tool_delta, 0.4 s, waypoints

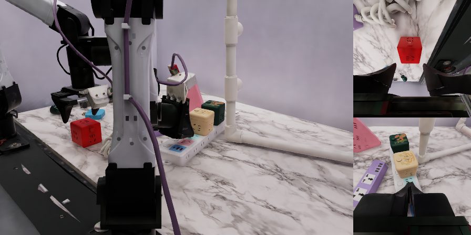R 35 314 760, 68 30 67, 70 -1 -71, 0. L -260 294 816, 4 100 -2, -70 1 -71, 80. Camera 369, 0 34 94, 100 0 0

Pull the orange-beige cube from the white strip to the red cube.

R478506499502496497500 L531463465503529495501
